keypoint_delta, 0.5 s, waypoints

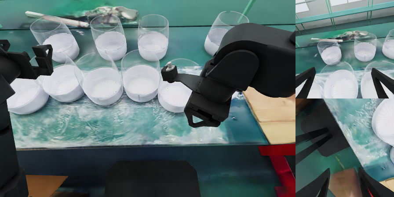R 116 295 123, -7 99 -14, 48 16 86, 49. L -313 226 288, -6 22 97, 99 16 2, 99. Base. Camera 523, 0 87 50, 100 1 0

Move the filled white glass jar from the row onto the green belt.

R500500500502501505498500497 L500498501500504498500505498 B524505500
